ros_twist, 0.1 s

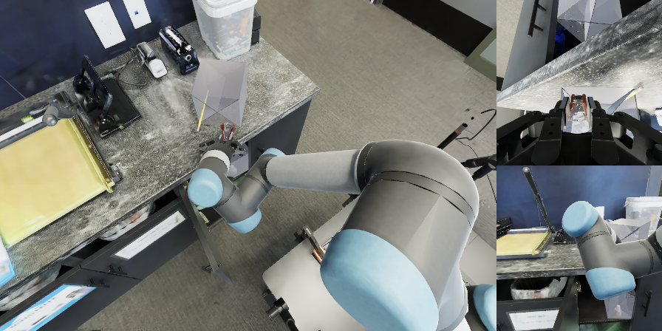R 706 198 442, 63 -52 -58, 64 77 0, 22. Camera 298 384 1147, 37 -25 -89, -56 -83 0

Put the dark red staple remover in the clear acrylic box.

twist: {linear: {x: 0.062, y: 0.040, z: -0.036}, angular: {x: -0.03, y: -0.01, z: -0.06}}
gripper: {position: 0.000}
